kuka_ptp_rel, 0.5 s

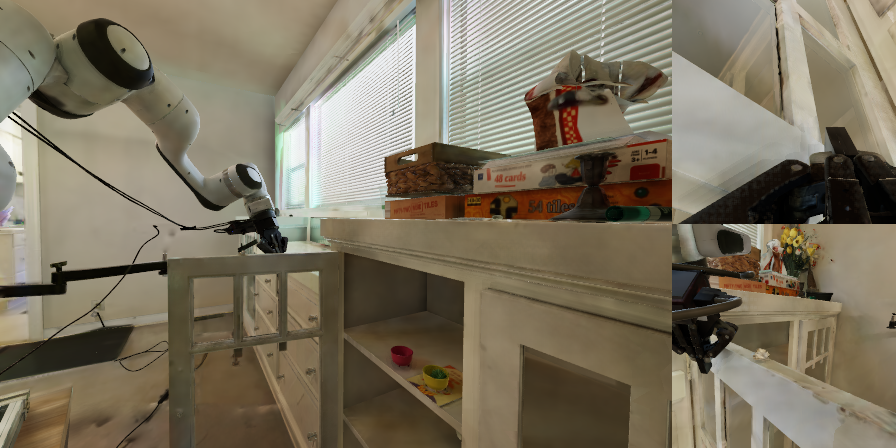R joints 58 37 -29 -91 -11 121 110, 609 309 245, 18 -39 -90, 93 37 3, 0. Camera 192 -462 394, 64 77 -3, 77 -64 0

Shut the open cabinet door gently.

PTP_REL {A1 0.02, A2 -9.33, A3 -4.14, A4 -16.26, A5 -11.44, A6 13.71, A7 -6.74}
